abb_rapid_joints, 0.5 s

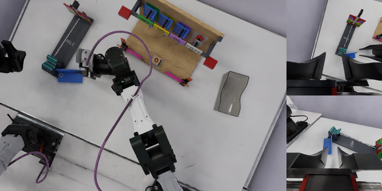R joints 46 145 103 25 -62 -16, 314 233 84, -32 94 -13, 94 33 1, 33. L joints 22 57 52 -34 5 4, 275 403 202, 74 20 -64, 26 -97 0, 60. Camera 288 -41 865, 3 1 -100, 39 -92 0
T_ROB_R: MoveAbsJ [46.2,144.8,103.3,24.7,-61.6,-15.7], vmax, fine, tool0;
T_ROB_R: g_MoveTo 33.3;
T_ROB_L: MoveAbsJ [22.0,57.1,51.6,-34.2,5.4,4.0], vmax, fine, tool0;
T_ROB_L: g_MoveTo 60.0;

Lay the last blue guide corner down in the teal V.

T_ROB_R: MoveAbsJ [46.1,145.3,103.3,23.8,-64.1,-14.8], vmax, fine, tool0;
T_ROB_R: g_MoveTo 33.9;
T_ROB_L: g_MoveTo 60.4;
